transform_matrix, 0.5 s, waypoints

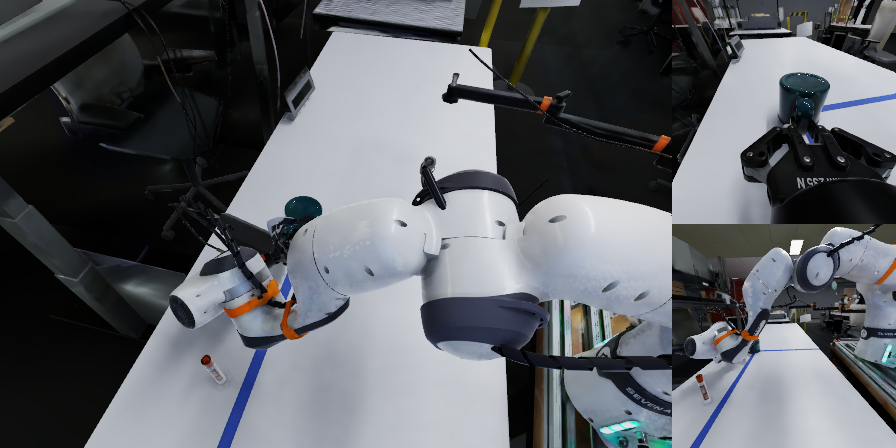R 697 -127 54, -9 -90 -43, -99 11 -2, 26. Camera 381 341 774, 23 -59 -77, -93 -36 0
matrix: -0.069 -0.994 -0.088 0.697 -0.427 0.109 -0.898 -0.127 0.902 -0.024 -0.432 0.054; gripper: 0.026

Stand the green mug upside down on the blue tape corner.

matrix: -0.059 -0.992 -0.110 0.690 -0.423 0.125 -0.898 -0.129 0.904 -0.006 -0.427 0.037; gripper: 0.000
